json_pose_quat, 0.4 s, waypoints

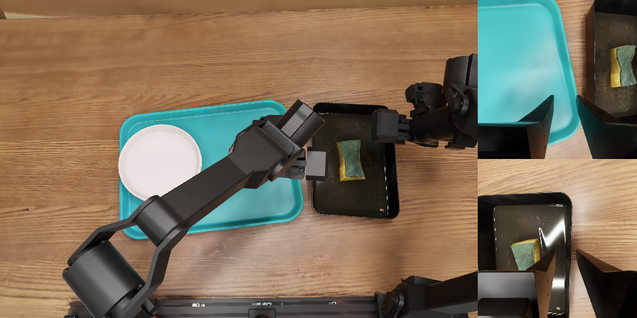R 351 -297 86, 26 12 -96, -7 -99 -14, 26. L 288 -42 91, 25 -23 -94, -14 -97 20, 28. Camera 62 39 786, 33 1 -94, -2 -100 -2
{"right": {"position": [0.351, -0.297, 0.086], "rotation": [0.066, -0.989, 0.046, -0.127], "gripper": 0.026}, "left": {"position": [0.288, -0.042, 0.091], "rotation": [0.111, 0.983, -0.054, 0.134], "gripper": 0.028}}

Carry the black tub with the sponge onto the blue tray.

{"right": {"position": [0.357, -0.311, 0.088], "rotation": [0.079, -0.991, 0.050, -0.092], "gripper": 0.028}, "left": {"position": [0.275, -0.107, 0.089], "rotation": [0.095, 0.981, -0.019, 0.168]}}
